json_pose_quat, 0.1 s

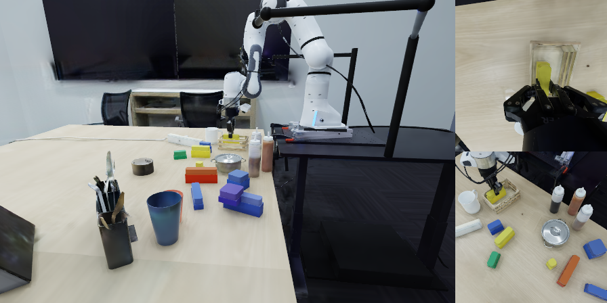R 434 -53 67, 0 1 -100, 10 100 1, 26. Camera 282 1336 430, 12 -94 -31, -99 -12 0
{"arm": {"position": [0.434, -0.053, 0.067], "rotation": [0.001, 0.049, 0.999, 0.007], "gripper": 0.026}}

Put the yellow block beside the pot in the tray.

{"arm": {"position": [0.438, -0.053, 0.056], "rotation": [0.001, 0.049, 0.999, 0.002], "gripper": 0.041}}
